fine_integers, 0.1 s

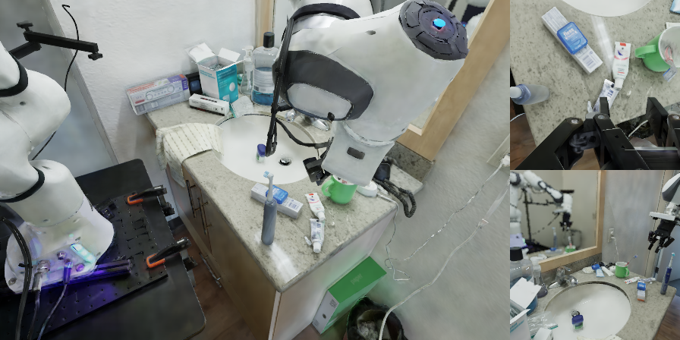R 502 -254 210, 18 33 -93, 97 -24 10, 42. Camera 170 -516 606, 37 61 -70, 87 -50 2
50168,-25350,20991,-23021,-18439,-5245,4216

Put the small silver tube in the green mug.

49453,-27277,18404,-23305,-16370,-6820,4243
